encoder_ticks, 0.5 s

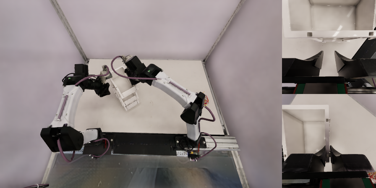R joints 53 115 121 -53 12 12, 325 87 240, 57 42 -70, 59 -81 0, 13. L joints 5 72 69 -58 38 48, 274 244 199, 40 -59 -70, -82 -57 1, 44. Camera -122 17 842, 50 2 -87, 2 -100 -1
2654,3351,3422,1449,2190,2188,13,2103,2865,2830,1394,2484,2600,44

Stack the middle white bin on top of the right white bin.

2660,3350,3359,1487,2207,2189,0,2103,2865,2830,1394,2484,2600,44
